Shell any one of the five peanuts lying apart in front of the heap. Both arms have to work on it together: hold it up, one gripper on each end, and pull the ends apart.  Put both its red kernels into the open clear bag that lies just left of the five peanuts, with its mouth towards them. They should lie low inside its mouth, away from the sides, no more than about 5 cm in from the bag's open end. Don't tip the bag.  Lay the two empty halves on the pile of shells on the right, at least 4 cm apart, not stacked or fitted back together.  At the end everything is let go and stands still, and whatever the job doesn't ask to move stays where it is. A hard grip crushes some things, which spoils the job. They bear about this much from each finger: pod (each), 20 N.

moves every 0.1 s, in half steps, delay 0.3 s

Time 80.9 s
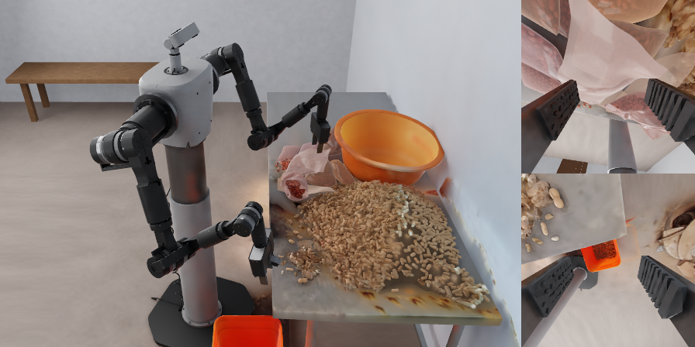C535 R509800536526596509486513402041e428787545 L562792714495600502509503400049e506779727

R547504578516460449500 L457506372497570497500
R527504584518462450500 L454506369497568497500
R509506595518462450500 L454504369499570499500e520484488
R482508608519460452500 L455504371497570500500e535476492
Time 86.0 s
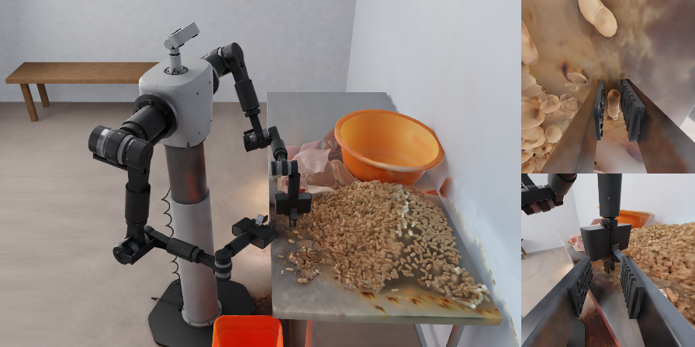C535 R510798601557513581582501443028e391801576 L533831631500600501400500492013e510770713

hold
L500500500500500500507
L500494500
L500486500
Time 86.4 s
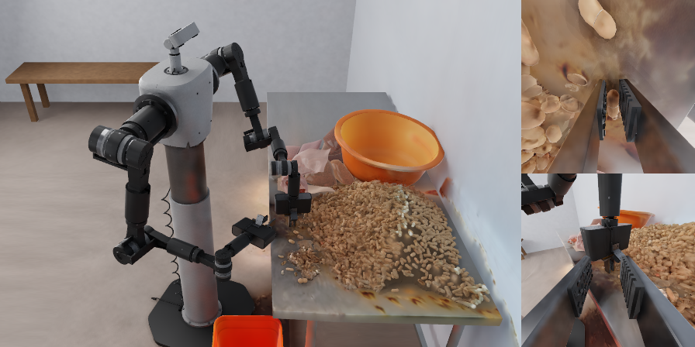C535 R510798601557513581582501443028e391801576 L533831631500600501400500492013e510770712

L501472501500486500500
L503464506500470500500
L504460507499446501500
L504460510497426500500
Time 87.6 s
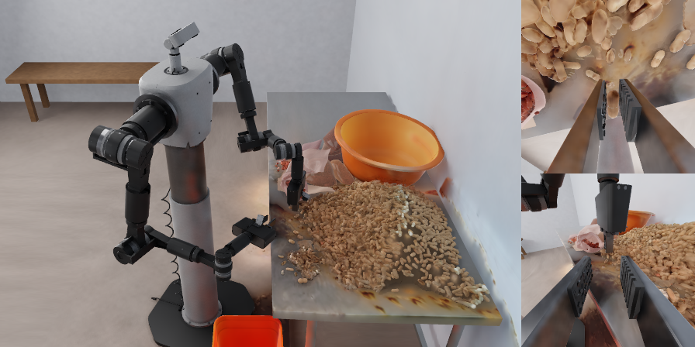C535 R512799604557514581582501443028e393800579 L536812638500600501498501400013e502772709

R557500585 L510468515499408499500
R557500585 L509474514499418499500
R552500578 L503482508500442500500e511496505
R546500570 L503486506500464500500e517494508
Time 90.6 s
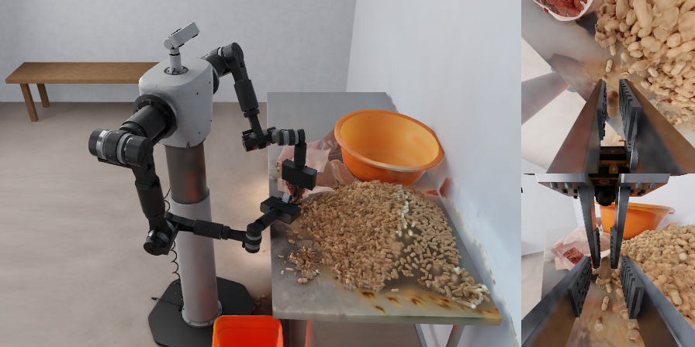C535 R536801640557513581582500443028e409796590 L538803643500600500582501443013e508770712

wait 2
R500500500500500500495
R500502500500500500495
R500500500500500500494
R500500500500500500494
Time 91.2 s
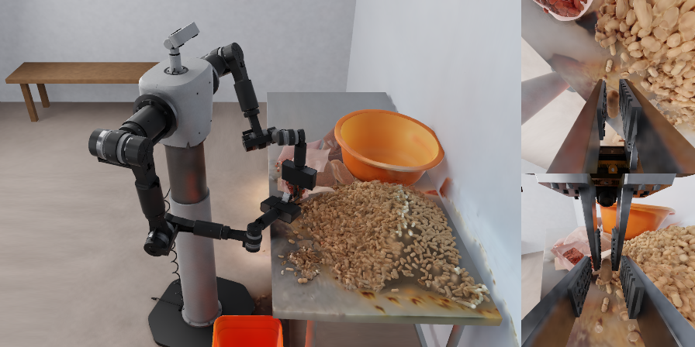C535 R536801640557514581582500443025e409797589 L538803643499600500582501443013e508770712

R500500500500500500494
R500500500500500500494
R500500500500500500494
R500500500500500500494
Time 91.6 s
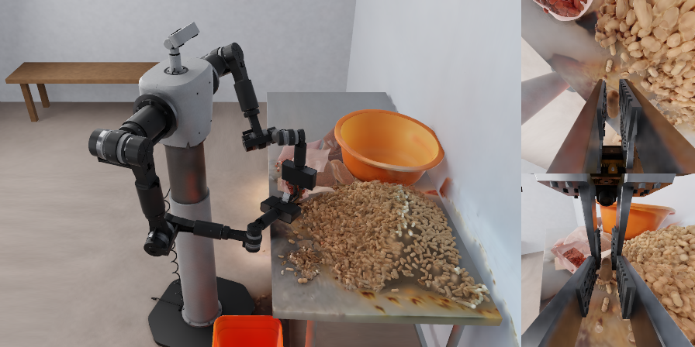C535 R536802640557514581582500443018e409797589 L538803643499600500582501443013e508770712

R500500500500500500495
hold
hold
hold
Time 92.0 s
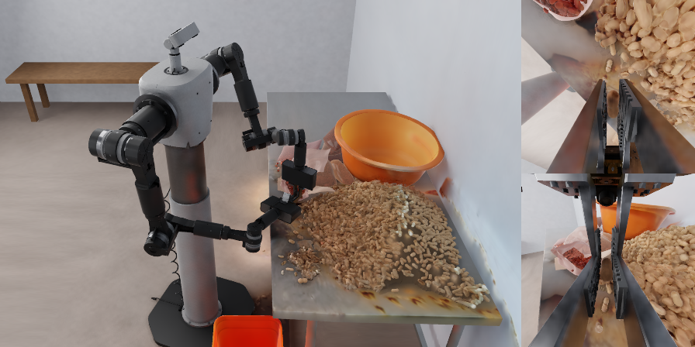C535 R536802640557514581582500443013e409797589 L538803643500600500583501443013e509770712

L501500501
R499500499 L503500503
R499500496 L504500507e533492523
R497500494 L506500508e540488530
R496500493e495504479 L517496519500508497500
R494502494e495504476 L519492524497512500500
R494504497 L523484536494528506500
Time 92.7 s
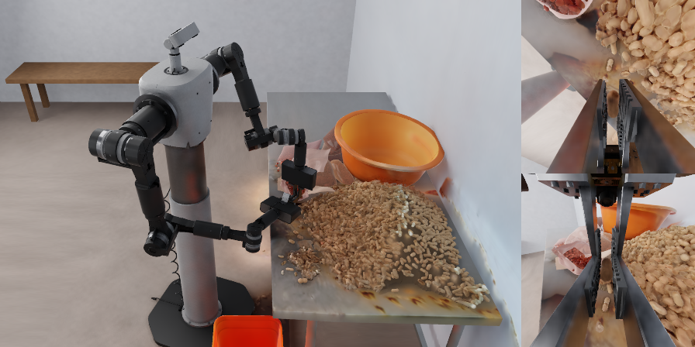C535 R535802640556514581582500443013e409797588 L538803643499600500582501443013e512770715

R497502500 L531476546493542507500e561480564
R500504514500496500500 L534470560493554507500e569474575
R500510525500494500500 L534470574494566506500
R504514540501492499500 L518474573497574503500
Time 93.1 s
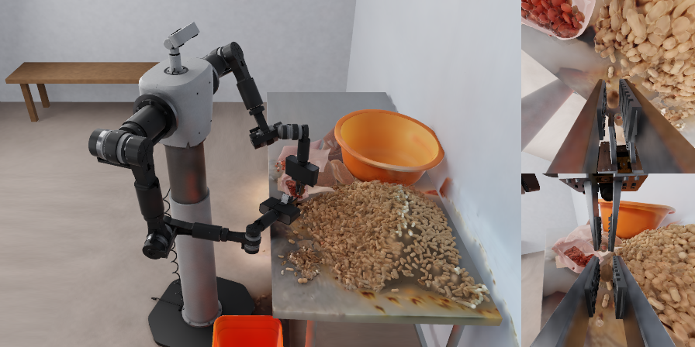C535 R535802639557514581582500443013e408797586 L541800649495600496569501428013e519768723

R504518551501490499500 L510478573500576500500
R504518557503488500500 L504482573500578500500
R505518558503488500500e531490502 L501482574501578499500
R505518558500488500500e533490501 L501482574500578497500e518492551
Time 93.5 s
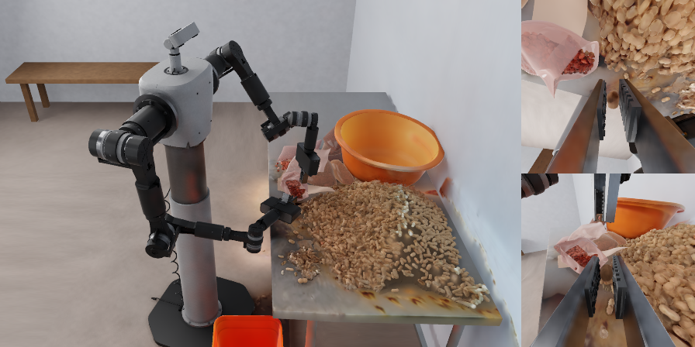C535 R535806647551513585586500448013e412796587 L544794665489599498512500401013e531763738

R504518557500488500500 L500482572500580497500e512498548
R505514547501492499500 L495486565500574500500
R503510537501494499500 L498488562500566500500
R503504523e515496490 L501490548501548499500
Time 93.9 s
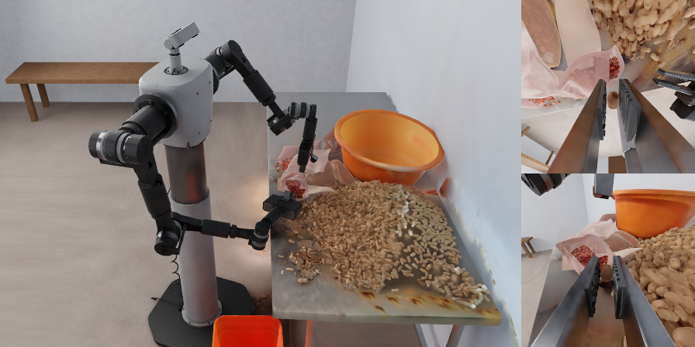C535 R536810659544513589590500456013e418794589 L544790680491599504453500412013e536759749

R503502511e511498483 L502492535501532499500e499504518
R500502503 L500496517500516500500e492512503
hold
hold
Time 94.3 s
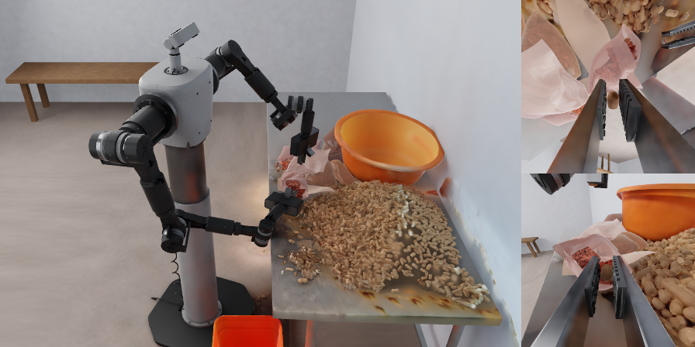C535 R536811663542512590591500458013e420793589 L544788689493599508427501432013e538758756

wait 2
R501504504499498501500
R504506507
R510508513
R513512521499500501500
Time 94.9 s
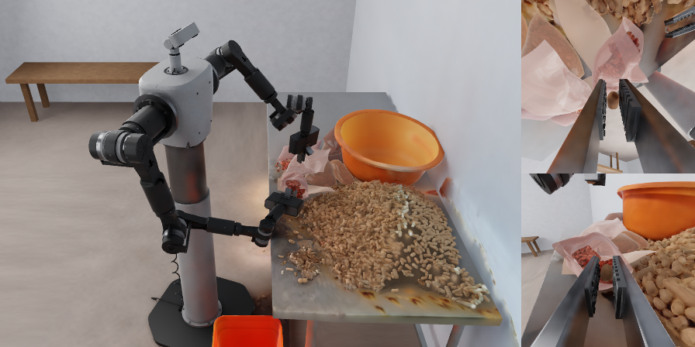C535 R536811663542512590591500458013e421793589 L543788689493599508426500433013e537759756

R516516527496500501500e524490498 Le490512490
R519518529496500501500e530488495 Le488514489
R516518527492498503500
R515514522490498504500
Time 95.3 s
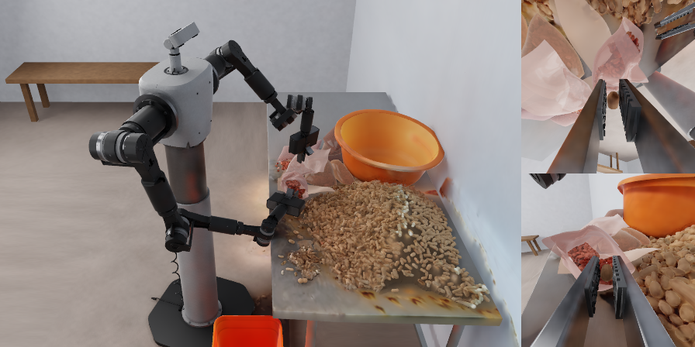C535 R539815668541515590591500458013e425791589 L544788689493599508427500432013e537760756

R510506515483500509500
R507504510476500510500
R506498503468498510500
R506500500463498515500e544480448
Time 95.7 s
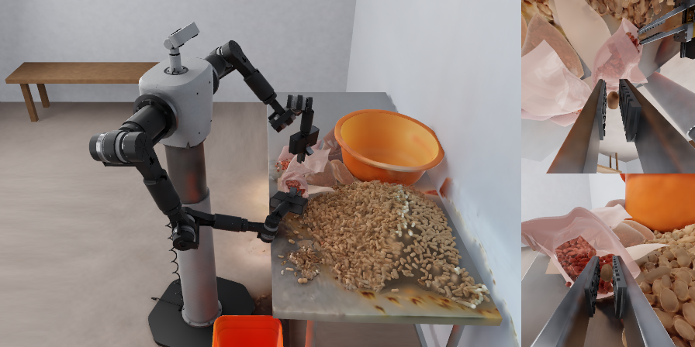C535 R541819672540524588591502458013e430789587 L543788689493599508427500432013e536761755

R507496498461500515500e557472452 Le491510492
R504498499456498513500 Le491510492
R506492500462498511500
R506490503468498510500
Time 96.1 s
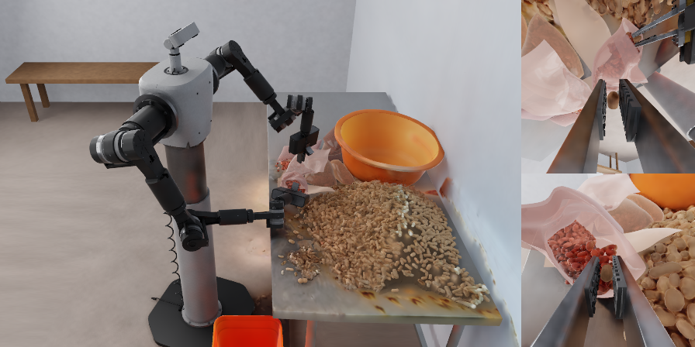C535 R542820672534554577591502458013e439784582 L544788689493599508427500432013e536761755

R503486497479498507500
R501476490489498503500
R494472472494500503500e512490464 L500500497
R489464459e506496450 L500502494501500499500
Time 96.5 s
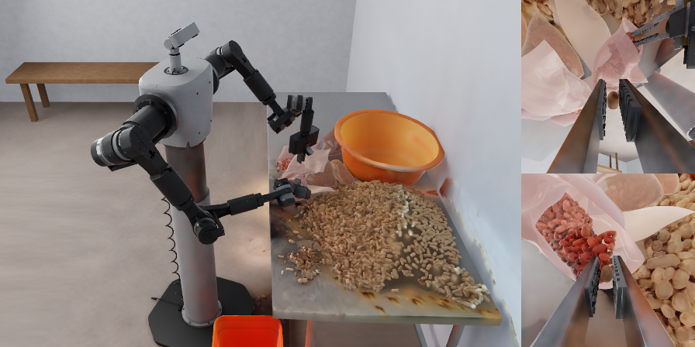C535 R542818672529571565591501459013e447779578 L543788689493599508427500432013e535762754

R493470432493502502500 L495506479504502496500
R496474415486506506500 L489510465507502493500
R507484395479508510500 L482516441511502488500e476512421
R515494381473510513500 L479522424514502486500e464516399
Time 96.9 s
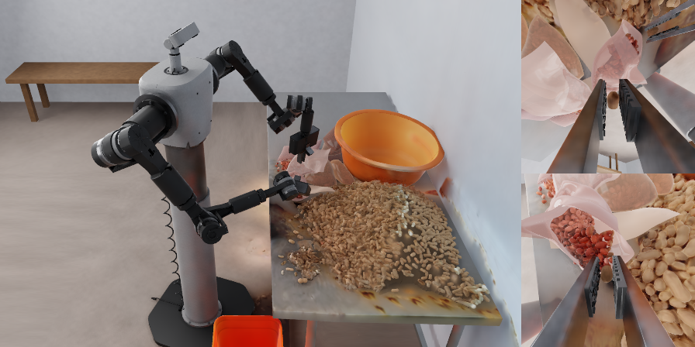C535 R539812661527574561591502458013e451776571 L543789686495599510426503433013e533763748

R522500371469512518500 L470530418517504483500
R523502369468512519500 L475532428521504478500
R525500368468514519500 L479540447525506474500e455510415
R525500368466514518500 L484546459529506470500e442520419
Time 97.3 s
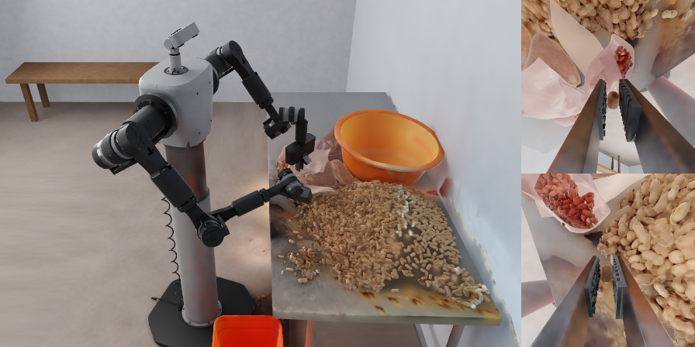C535 R541812637521588543587503452013e456770561 L540795673507597522427520435013e528764733

R523504369466512518500e536452482 L478554468531506468500
R523504372468512519500e535452489 L483552475532506467500
R518512389473512516500 L478546482525504477500
R517516402479510513500 L477540486518504484500
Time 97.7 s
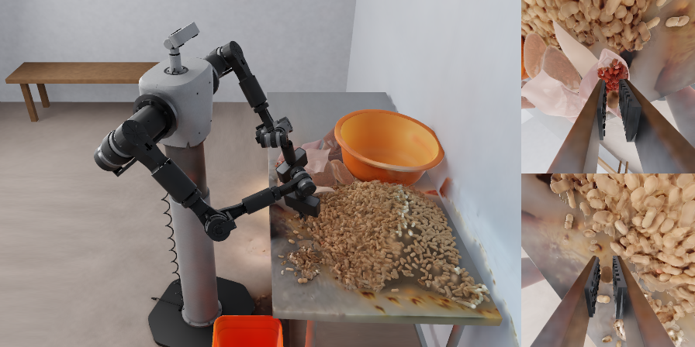C535 R545813613512597521583502444013e463761556 L539802666528588538433547442013e519767720

R513526423485506510500 L489522492510502490500e444524477
R510532438487504507500 L490512496506500497500
R505526457492504506500 L494504497
R504520470496502504500
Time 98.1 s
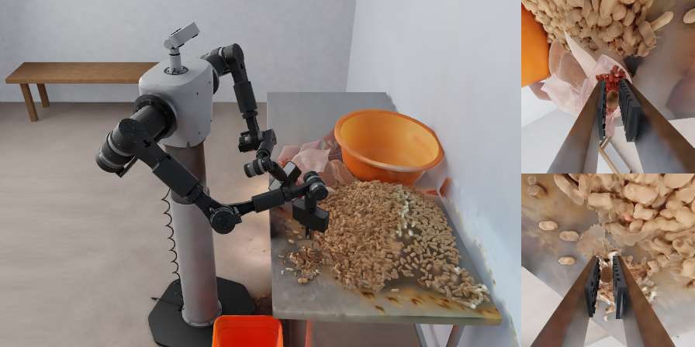C535 R548818591502600504578501438013e468754554 L536810663542576550439564453013e504773711

R503510486 Le476512496
R500504494 Le472514495
L494504500
hold
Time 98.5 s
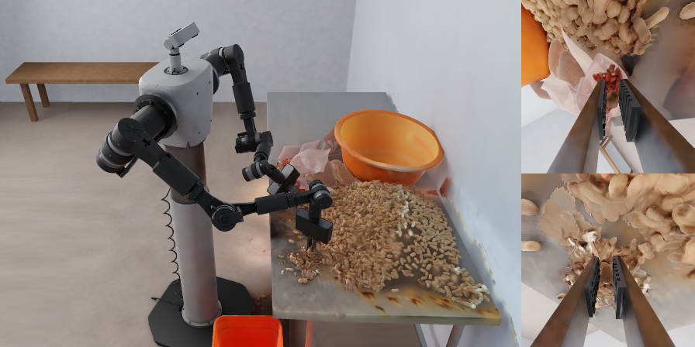C535 R549822585499600500577501437013e469752553 L536809663543575550440565453013e501775710

hold
hold
hold
hold
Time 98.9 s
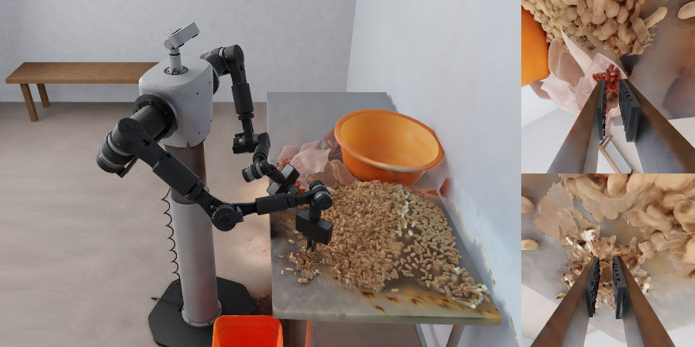C535 R549822585499600500577501437013e469752553 L536810663542576550439564453013e499776710

hold
hold
hold
R500502500 L500504503
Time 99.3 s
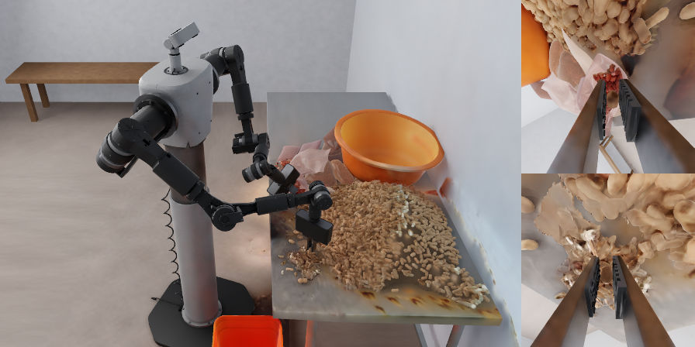C535 R549822585499600501577501437013e469752553 L536810663542576550440564453013e498776710

R500506500 L503506506501500496500
R500514500 L509512514506502491500
R501518499 L512518520507502490500
R500518500 L516524527508502486500e475524517
R499514501 L519526529508502483500e468530519
R499508501500500500514 L509532528507500487500
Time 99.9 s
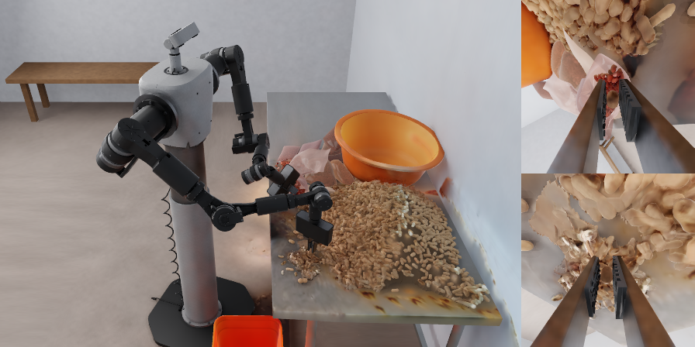C535 R549824585500600500577500437013e469752554 L537812665546573551442568455013e497778711

R500504500500500500514 L512526525505500486500
R500502500500502500506 L510518518495500482500
L507512513485502478500e460536536
R500490500 L503506508474502472500e446546545
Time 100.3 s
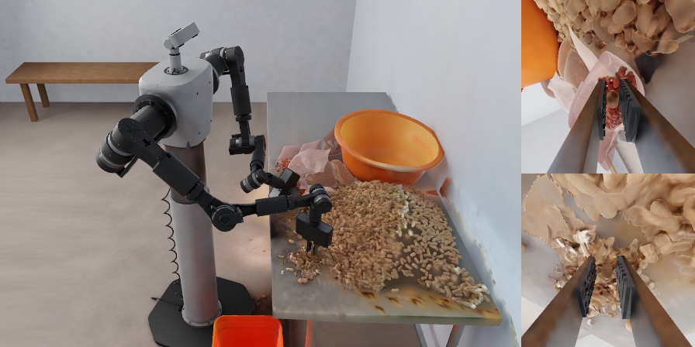C535 R549826585500600500577500437027e469753554 L541817670554564554450577459013e493783716

R499480499 L492510509467498471500
R493466485 L494506509466500469500
R487456471 L496504507466500469500e449538556
R476456441 L496504507467500471500e440536553
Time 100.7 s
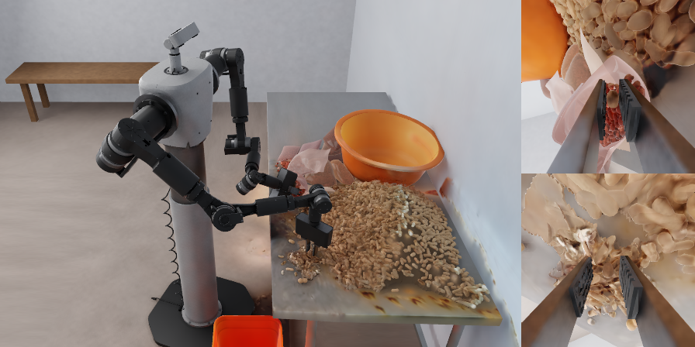C535 R548823585499600500577501437027e468753552 L542817671569559541469576442013e485790726

R465460421 L492506509468500472500
R457466403 L493502504477500478500
R453468396 L493500502484502485500e454516525
R453470393 L494488486489504495500e443512501
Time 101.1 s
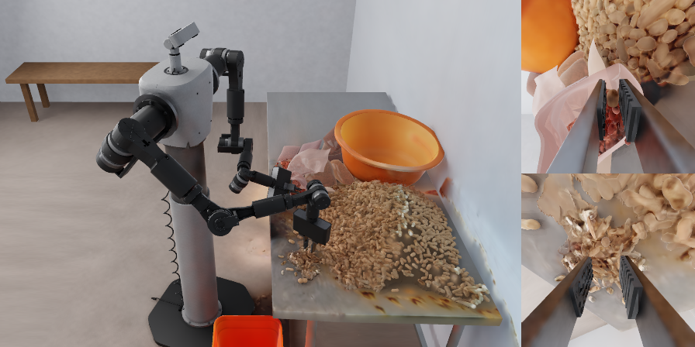C535 R544815575499600501578501437027e465753543 L542817672581552528484565426013e478795734

R453470396 L487486479493502504500
R462476416e458506446 L487472456492506506500
R469482431e465506461 L486462442490510507500e463494461
R481490462 L487464427486522509500e458496471
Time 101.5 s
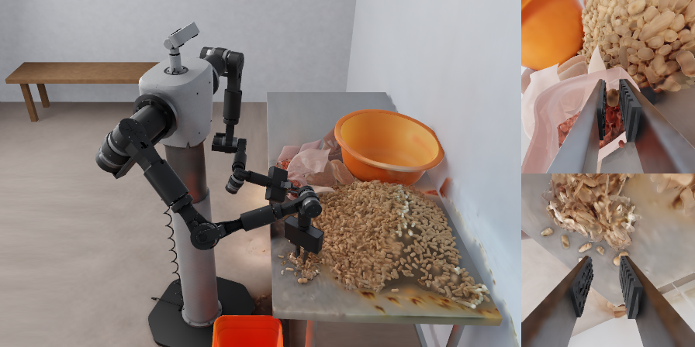C535 R534808556499600501577501436027e457754528 L541815670584549522486560421013e470798736

R491496478 L484476421482528513500
R497498492 L490486410476542513500
L493492398472552512500
L494498400472556512500e504510540
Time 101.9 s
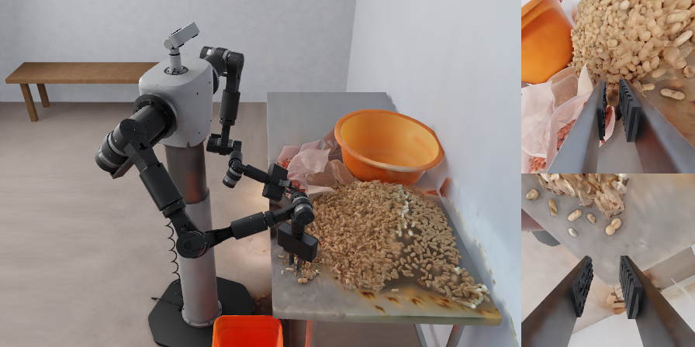C535 R530805546500600500577500436027e452754521 L538808652582557499466548419013e466797733

L497498397471558513500e509508539
L497502402469558515500
L501500404469558512500
L507502401473552510500e572488520
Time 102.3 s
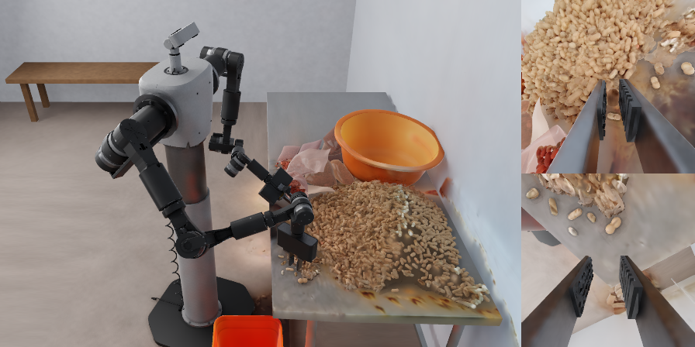C535 R530805546500600500577500436027e451754521 L535808628565560452429525435013e472798739

L508506397476548510500e573478496
L509510390479538507500
L514514385483532506500
L511520385487528504500
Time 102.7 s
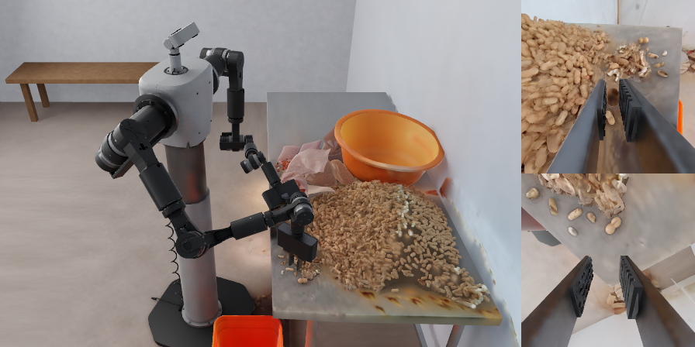C535 R530805546500600500577500436027e451754521 L534810605534551421407507464013e486794741

L514518391489522503500e557450424
L508524414493516502500e530460429
L503522431496510501500
L504518459
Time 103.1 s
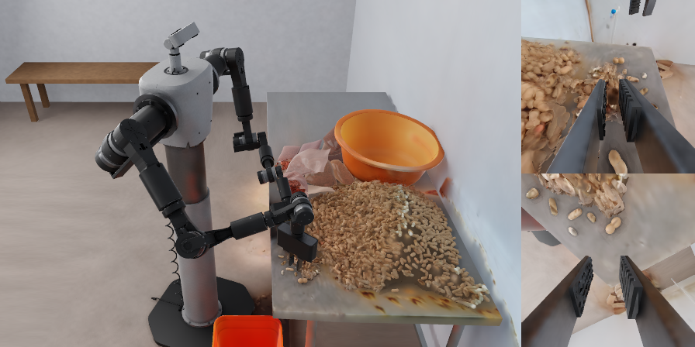C535 R530805546500600500577500436027e451754521 L535815585517545412402501481013e497788733

L504512479
L500506492
hold
hold
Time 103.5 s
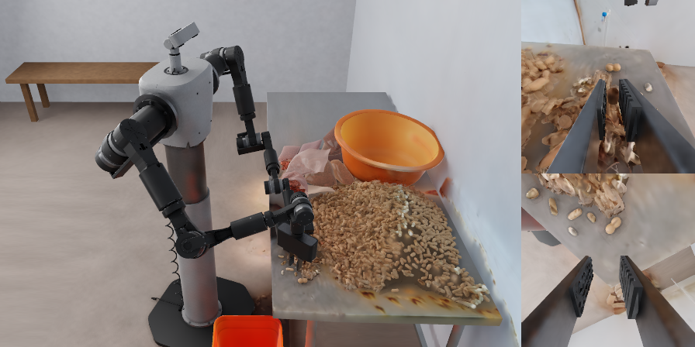C535 R530805546500600500577500436027e451754521 L536819576514543411401500485013e501782724

hold
L499504499
L500510500
L500516500
L500522500
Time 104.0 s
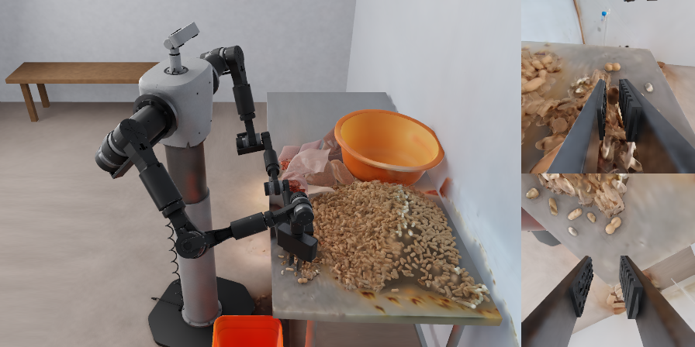C535 R530805546500600500577500436027e451754521 L536819575513543411401500485013e501782723

L500518500
L500512500e486506495
L500504500500500500514e487506496
L499500499499500501513
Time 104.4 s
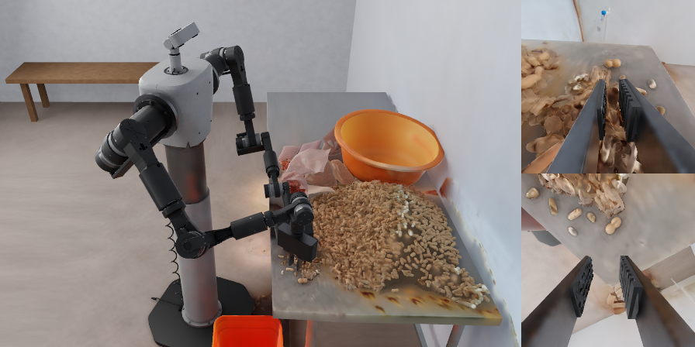C535 R530805546500600500577500436027e451754521 L536823575513543411401501486013e500782722

L500500500499500501505
hold
hold
hold
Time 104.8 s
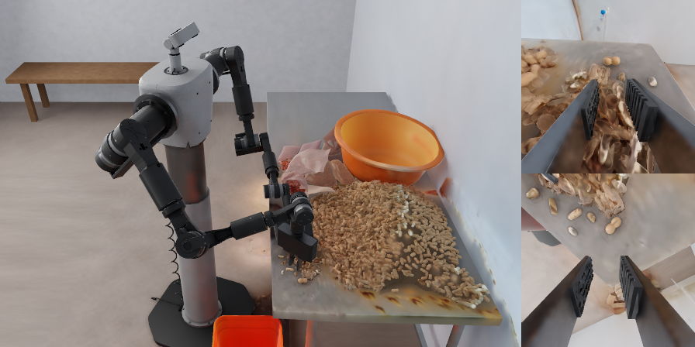C535 R530805546500600500577500436027e451754521 L536823575513543410401500486026e499783722

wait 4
L500494503
L499486507
L493470516
L491460527503500500500
L480452544507500501500
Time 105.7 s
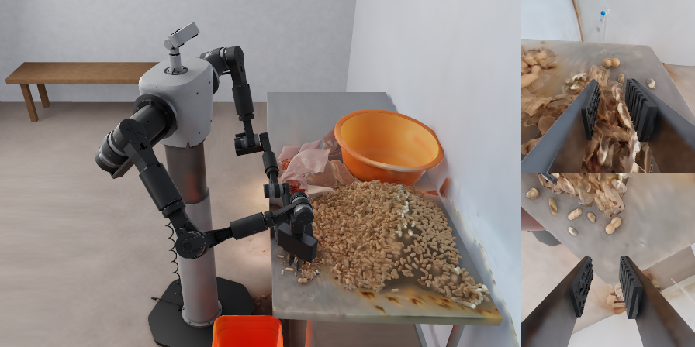C535 R530805546500600500577500436027e451754521 L536821575513542410401500486026e499783723

L470446560510500501500e475530543
L459446574513500501500e465532544
L450446580514500503500
L455456573513500501500
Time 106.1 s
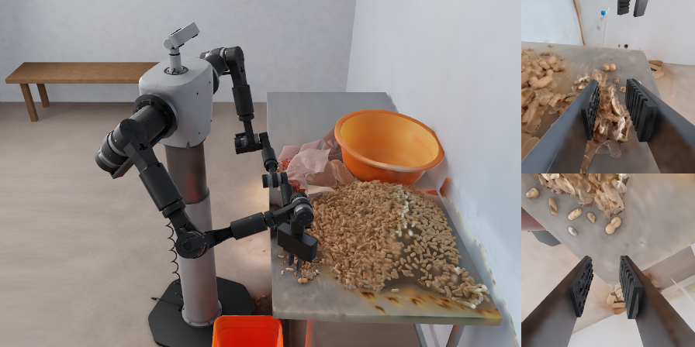C535 R530805546500600500577500436027e451754521 L531812584512548413401500486026e497786730

L461462560510500501500
L475478537507500501500e473514508
L486486520e470512496
L493494507
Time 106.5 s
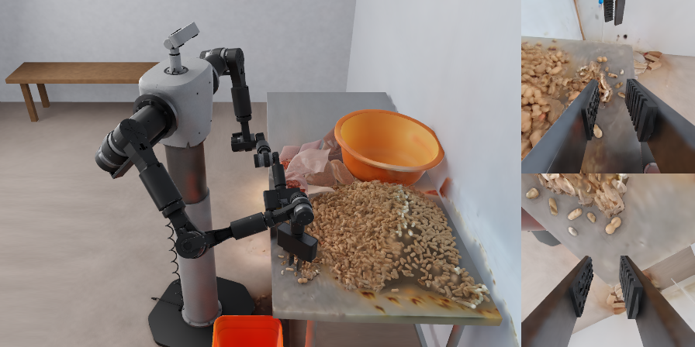C535 R530805546500600500577500436027e451754521 L523802600512557419401501485026e492791737

L497498503
hold
hold
hold
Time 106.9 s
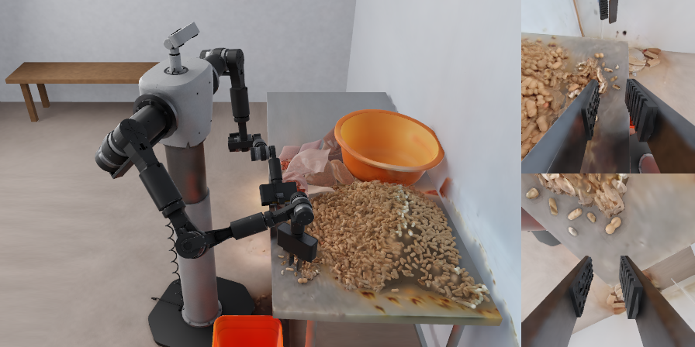C535 R530805546500600500577500436027e451754521 L521801602512557419401500485026e490792738

hold
hold
hold
hold
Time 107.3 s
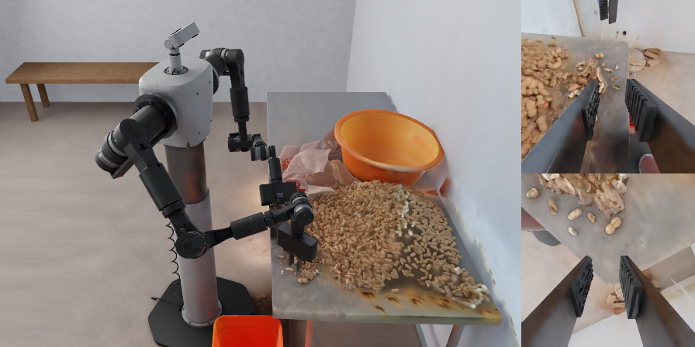C535 R530805546500600500577500436027e451754521 L521801602512557419401500485026e490792738

hold
hold
hold
hold
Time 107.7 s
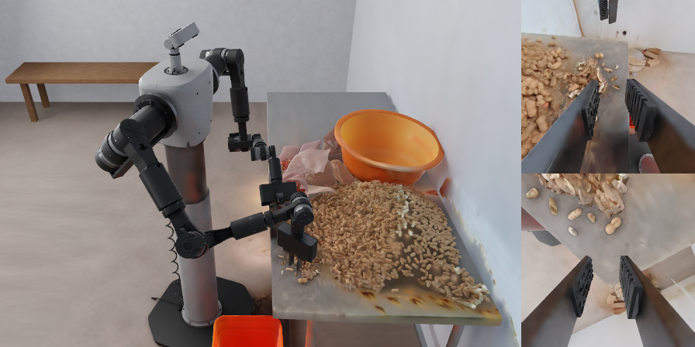C535 R530805546500600500577500436027e451754521 L521801602512557419401500485026e490793738

hold
hold
hold
hold
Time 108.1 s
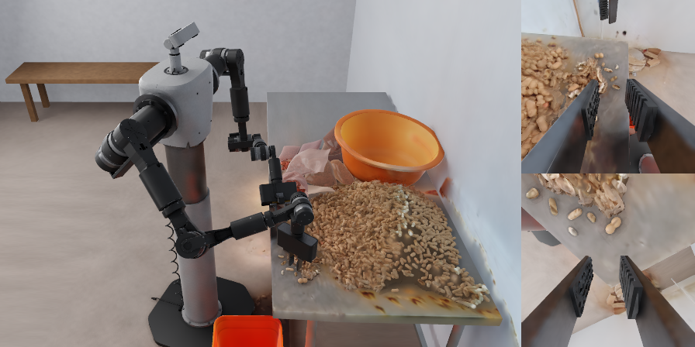C535 R530805546500600500577500436027e451754521 L521801602512557419401500485026e490793738

done
